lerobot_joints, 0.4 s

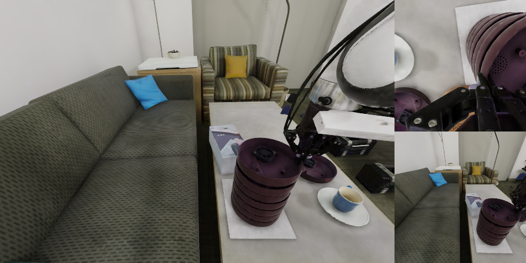R joints 13 45 2 -121 7 170 26, 528 151 233, 2 6 -100, 34 94 7, 4. Camera 264 472 547, 82 -13 -55, -17 -98 -3
{"j1.pos": 13.5, "j2.pos": 44.8, "j3.pos": 1.9, "j4.pos": -121.0, "j5.pos": 7.2, "j6.pos": 169.5, "j7.pos": 26.5, "grip.pos": 4}

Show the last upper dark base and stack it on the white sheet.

{"j1.pos": 13.4, "j2.pos": 46.4, "j3.pos": 2.0, "j4.pos": -120.0, "j5.pos": 7.2, "j6.pos": 170.1, "j7.pos": 26.4, "grip.pos": 0}
